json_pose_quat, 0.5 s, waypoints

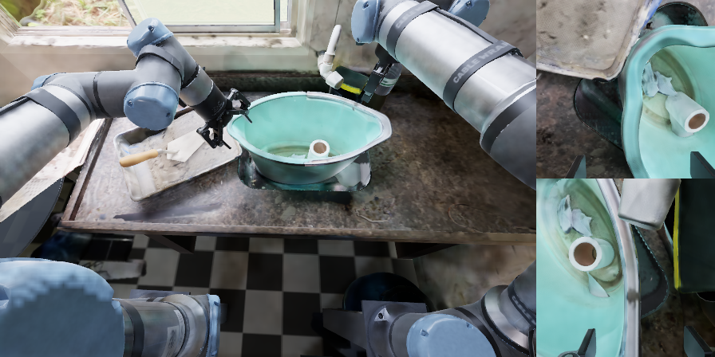R 632 -263 175, -14 10 -98, 85 -50 -17, 76. L 472 107 176, -2 -42 -91, 76 -60 26, 87. Camera 68 -2 743, 43 4 -90, 4 -100 -3
{"right": {"position": [0.632, -0.263, 0.175], "rotation": [0.080, -0.866, -0.493, 0.036], "gripper": 0.076}, "left": {"position": [0.472, 0.107, 0.176], "rotation": [0.191, 0.888, 0.406, -0.096], "gripper": 0.087}}

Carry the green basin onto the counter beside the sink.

{"right": {"gripper": 0.077}, "left": {"position": [0.470, 0.104, 0.172], "rotation": [0.193, 0.886, 0.410, -0.099]}}
